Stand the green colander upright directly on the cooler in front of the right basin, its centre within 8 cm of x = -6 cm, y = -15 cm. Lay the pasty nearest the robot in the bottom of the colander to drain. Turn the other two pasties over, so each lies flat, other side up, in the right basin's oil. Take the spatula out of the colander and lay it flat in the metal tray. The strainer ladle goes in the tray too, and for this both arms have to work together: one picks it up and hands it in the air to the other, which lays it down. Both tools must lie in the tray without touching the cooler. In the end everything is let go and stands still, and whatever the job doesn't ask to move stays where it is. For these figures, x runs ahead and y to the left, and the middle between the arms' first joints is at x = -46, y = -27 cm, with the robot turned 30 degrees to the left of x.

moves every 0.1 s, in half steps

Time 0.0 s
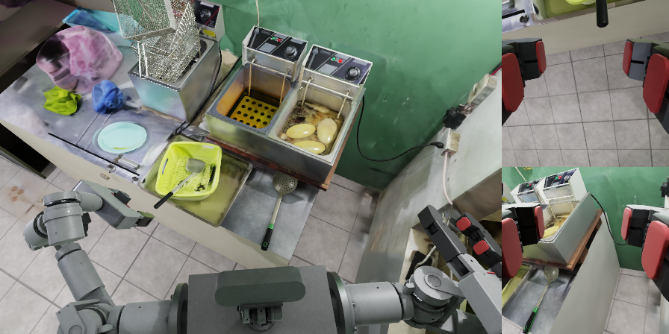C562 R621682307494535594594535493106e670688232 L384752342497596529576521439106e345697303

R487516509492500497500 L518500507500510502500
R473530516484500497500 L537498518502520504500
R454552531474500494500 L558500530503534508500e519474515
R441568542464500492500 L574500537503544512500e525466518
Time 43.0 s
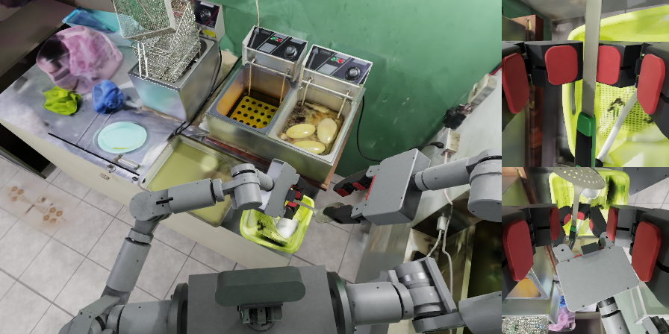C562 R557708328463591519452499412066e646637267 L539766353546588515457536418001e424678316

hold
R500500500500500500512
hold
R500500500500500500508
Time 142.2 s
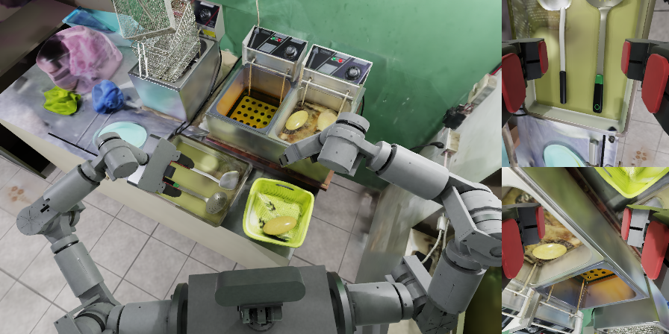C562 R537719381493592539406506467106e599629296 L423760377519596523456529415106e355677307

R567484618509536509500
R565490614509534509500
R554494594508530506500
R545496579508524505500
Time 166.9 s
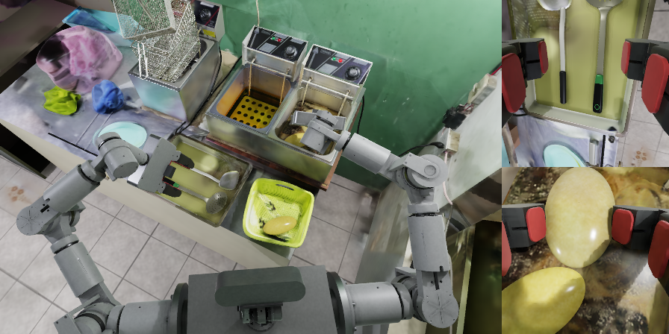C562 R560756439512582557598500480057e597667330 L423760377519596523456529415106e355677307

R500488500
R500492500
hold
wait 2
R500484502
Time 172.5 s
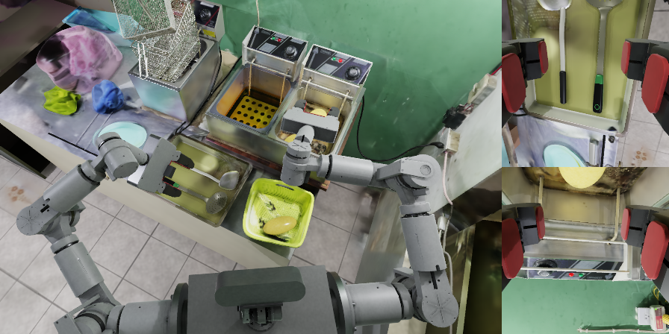C562 R558723431528560575406503533106e590668330 L423760377519596523456529415106e355677307

R472452406461478512500
R472454408463478512500
R475458418469480510500
R478464430473482510500
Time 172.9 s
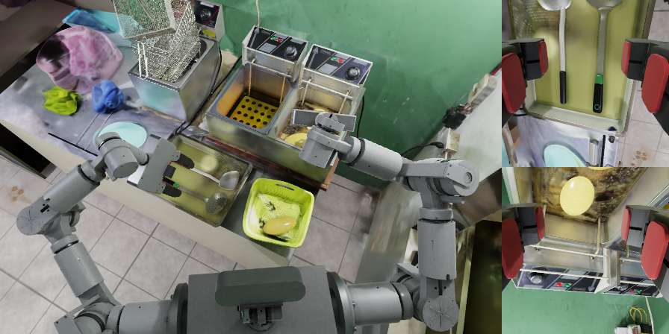C562 R553713413512578561402502518106e596656324 L423760377519596523456529415106e355677307

R483474447479486509500
R486482461486490505500
R493492480492494501500
R498498494e505488492
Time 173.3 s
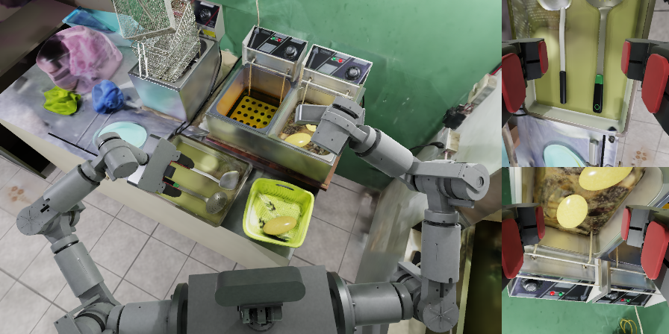C562 R551710407506584554401500512106e596653322 L423760377519596523456529415106e355677307

R498500498e504492494
hold
hold
hold
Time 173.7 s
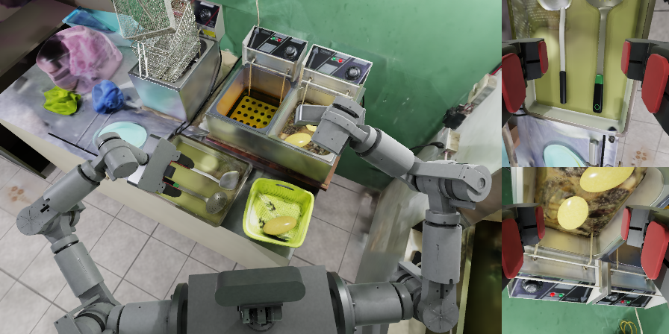C562 R551711407507584553401500512106e597652322 L423760377519596523456529415106e355677307

hold
hold
hold
hold
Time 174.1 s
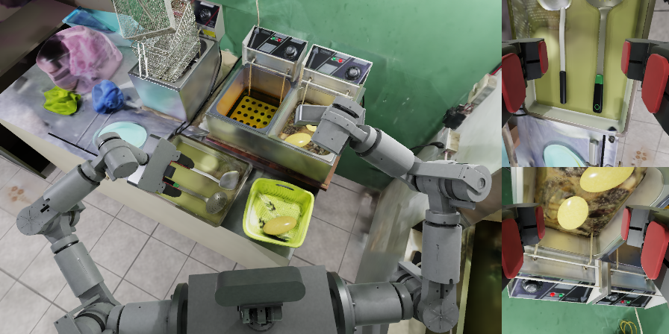C562 R551711407507584553401500512106e597652322 L423760377519596523456529415106e355677307

hold
hold
hold
hold
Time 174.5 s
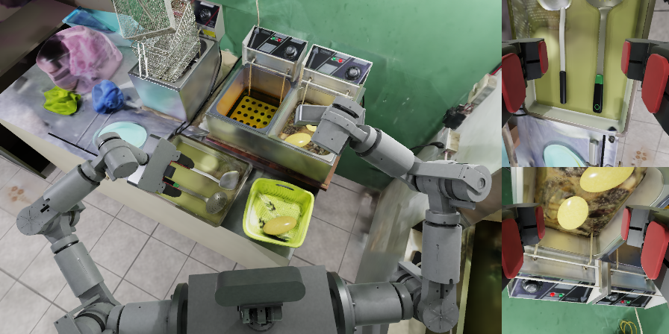C562 R551711407507584553401500512106e597652322 L423760377519596523456529415106e355677307

hold
hold
hold
hold
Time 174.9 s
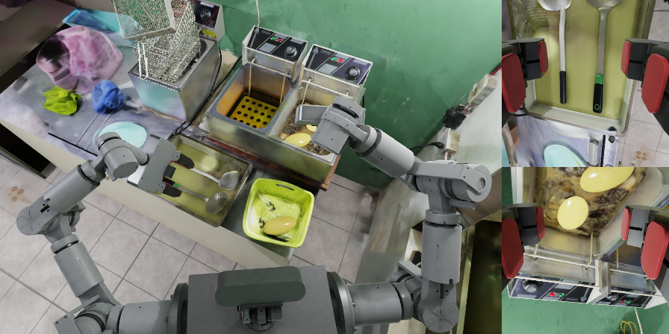C562 R551711407507584553401500512106e597652322 L423760377519596523456529415106e355677307

done
